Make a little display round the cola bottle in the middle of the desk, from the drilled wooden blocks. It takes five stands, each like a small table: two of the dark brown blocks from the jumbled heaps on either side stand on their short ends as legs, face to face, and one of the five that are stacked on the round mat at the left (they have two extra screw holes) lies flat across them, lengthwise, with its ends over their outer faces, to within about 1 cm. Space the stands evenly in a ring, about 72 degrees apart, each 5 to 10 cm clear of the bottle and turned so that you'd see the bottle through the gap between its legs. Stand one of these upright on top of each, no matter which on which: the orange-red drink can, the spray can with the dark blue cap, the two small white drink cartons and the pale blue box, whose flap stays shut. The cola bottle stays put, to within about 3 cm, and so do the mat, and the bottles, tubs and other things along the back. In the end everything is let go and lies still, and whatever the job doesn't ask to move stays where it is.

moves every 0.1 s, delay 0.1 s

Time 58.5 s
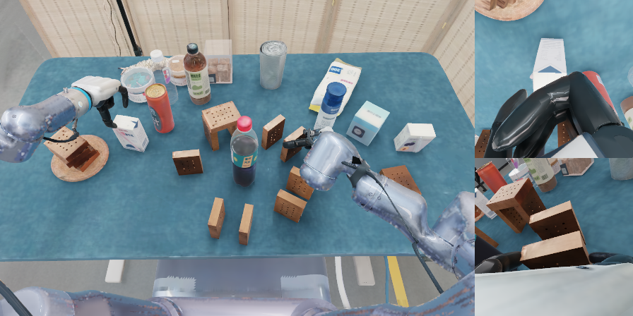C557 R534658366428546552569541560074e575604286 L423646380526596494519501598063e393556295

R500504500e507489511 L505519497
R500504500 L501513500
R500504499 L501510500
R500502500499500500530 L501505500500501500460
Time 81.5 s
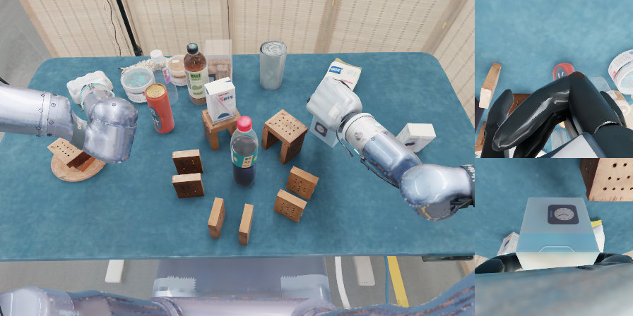C557 R549626365540584537433500574065e600560294 L420634372525594524445494583096e408556308

R458489516 L436525488499484495500
R461491517499501501490 L437525488499484495500
R468496515498501501490e469495522 L444526488500485495500
R473499513e473497517 L451527488500487495500
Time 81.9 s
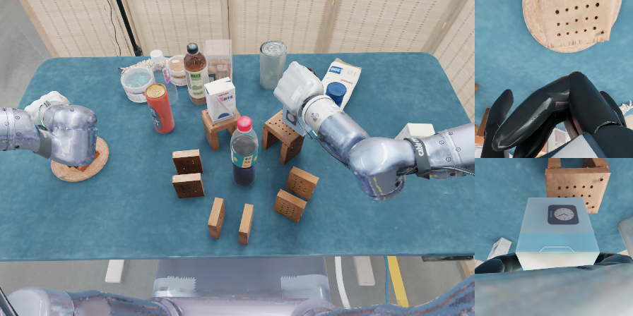C557 R535623371539585534434500575065e589561304 L398642369526592529430498571096e400559302

R484506508 L468527491499492497500
R491511504500501501490 L481525493499495498500
R497507502 L494516497
R499500502 L497507497
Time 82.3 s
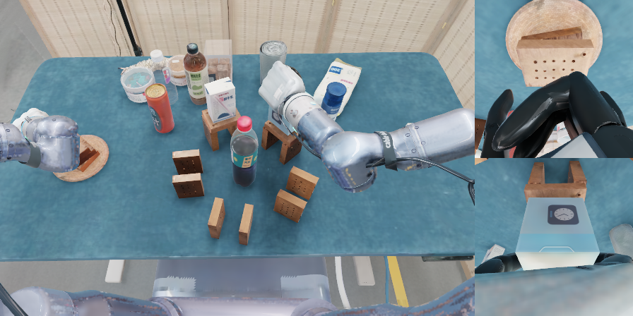C557 R529627373538586533434501575065e582562308 L386652366527591532423501563096e397564298

R500497502 L500502498
R500497501 L500502498
R500498501 L500502498
R500498501 L499502498
R500498501 L500502499
hold
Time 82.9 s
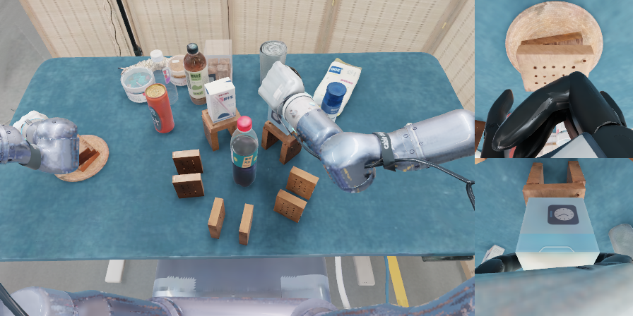C557 R529626373538586533434500575065e582563308 L386652366527591531422501563096e397564298

hold
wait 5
R499504499 L500509499
R500509498 L499519499
R500512498 L500521498
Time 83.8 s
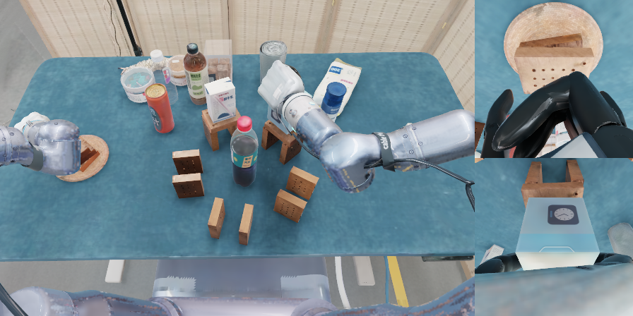C557 R528627374538586534434499575065e582563308 L386654366527591532422501563096e397566298

R502510499 L500518498
R501508499 L499513499
R501508499 L499511498
R500506499499500499539 L499506499500500501460
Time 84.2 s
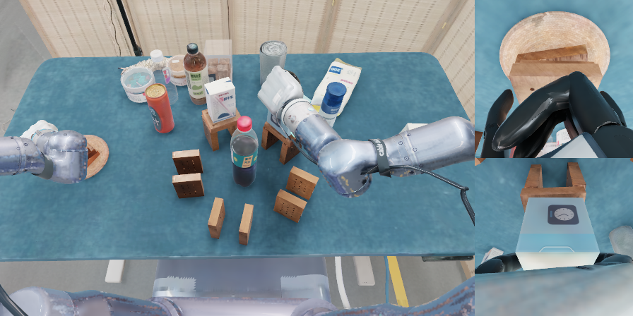C557 R528630373538586534434499575065e581566308 L386661366527591532422501563096e399571298

R500503499499500499539 L500502499499500501460
R500502499499500500527 L499500499500500500460
R501503499499500500506 L499500499500500500460
R501503499 L499500499500500500460
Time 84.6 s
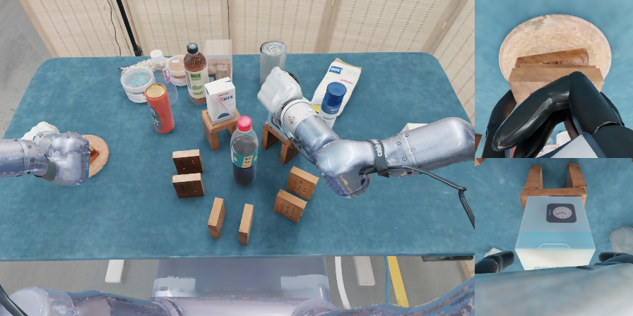C557 R528630374538586534434500575092e581566308 L386662366527591532422501563086e399572298

R501503499
R501502499
R501494499500500501500 L503488498499503500490
R502485500 L508477497498506500490
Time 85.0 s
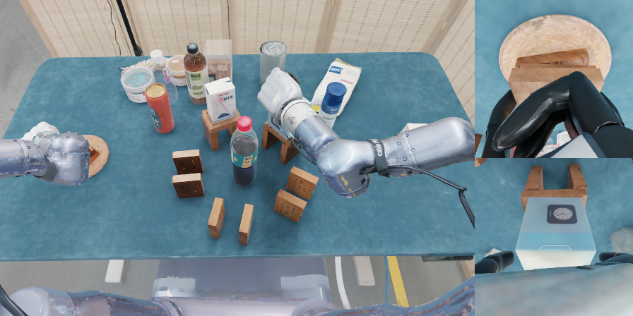C557 R528630373538586533434500575093e582565308 L387661365527591531423501564086e399571298

R505482503501502506500 L517471497498513500490
R507483504501504510500 L527472495497519499490
R512490504500506512500 L534477492496523499490
R513494505501506514500 L534481491496524499490
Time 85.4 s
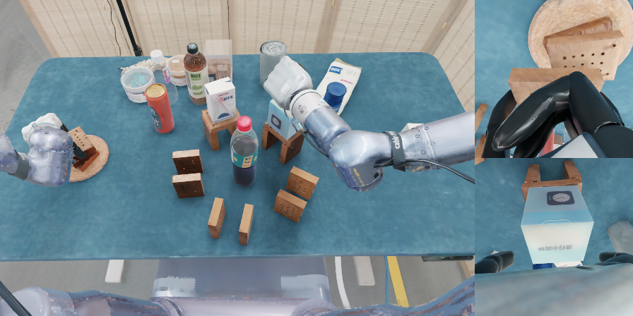C557 R532624375529590532439492579093e587563305 L398651362535592517443507582086e393558295

R516499504500506515500 L536485490496525499490
R517500505500506515500 L536485490496525499490
R519501506500506515500 L536487489497525499490
R519502505500506515500 L536488489497525499490
